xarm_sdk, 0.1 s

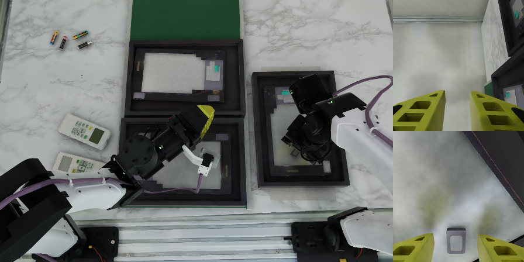R 207 -237 35, 0 1 -100, -67 -75 -1, 37. L 259 -18 164, 63 -78 -3, -1 2 -100, 20. Camera -1 -2 856, 30 2 -95, -2 -100 -3
right.set_servo_cartesian([207.1, -236.7, 35.2, -179.7, 0.2, -41.7])
right.set_gripper_position(337)
left.set_servo_cartesian([259.3, -17.8, 164.4, -91.5, 0.2, -141.1])
left.set_gripper_position(181)

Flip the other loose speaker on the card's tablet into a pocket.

right.set_servo_cartesian([206.8, -236.7, 34.8, -179.8, 0.3, -41.7])
right.set_gripper_position(314)
left.set_servo_cartesian([259.2, -17.6, 164.5, -91.5, 0.3, -141.1])
left.set_gripper_position(185)
